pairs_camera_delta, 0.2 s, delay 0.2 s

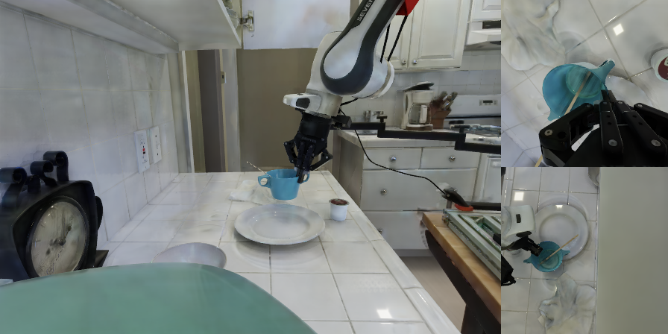R 127 28 738, -22 93 28, 81 33 -48, 4. Camera 322, -3 -97 -25

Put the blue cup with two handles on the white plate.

position x=-8 y=+17 z=-58 rotation rx=+0.7 ry=-13.7 rz=-2.8 grip=-4
